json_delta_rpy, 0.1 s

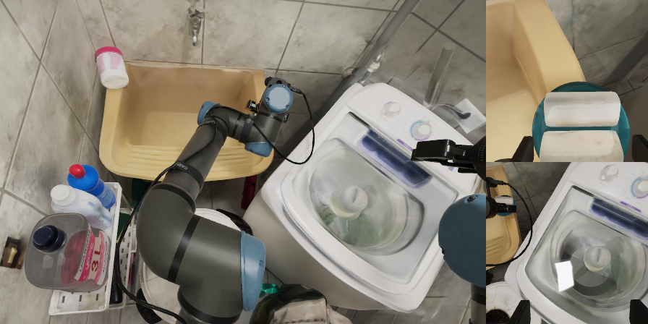R 607 -264 1310, 41 2 -91, 6 -100 0, 88. L 925 32 872, 48 0 -88, -3 -100 -2, 88. Camera 285 91 1721, 45 -3 -89, 24 -96 15

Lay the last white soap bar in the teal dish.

{"left": {"position": {"x": -0.7, "y": 0.0, "z": 5.0}}}
